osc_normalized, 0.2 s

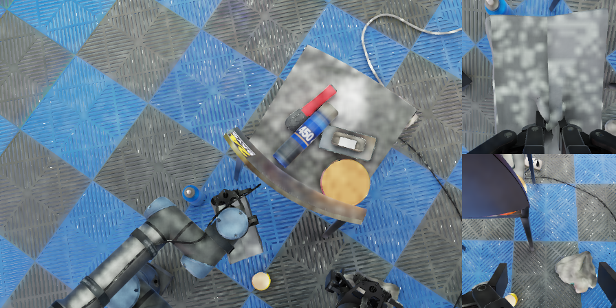R 378 -296 320, 47 -1 -88, -1 -100 1, 87. L 336 43 83, 1 2 -100, 76 -66 -1, 13. Camera 319 -59 1617, 13 15 -98, 53 -84 -6

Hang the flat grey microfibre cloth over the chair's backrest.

[0.000, 0.000, 0.000, 0.000, 0.000, 0.000, -0.99, 0.007, 0.016, 0.376, 0.007, -0.005, 0.066, 1.00]
